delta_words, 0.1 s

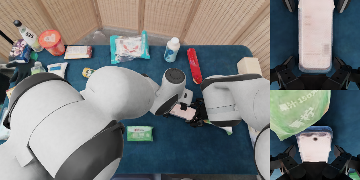R 279 824 209, -42 90 14, -33 0 -94, 85. L 177 826 247, 12 99 -4, -32 0 -95, 85. Camera 839, 0 92 38, 100 0 0

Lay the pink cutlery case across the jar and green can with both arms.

R up 1 near 1 tipaway 0 L left 2 up 1 near 2 tipaway 0 open 1
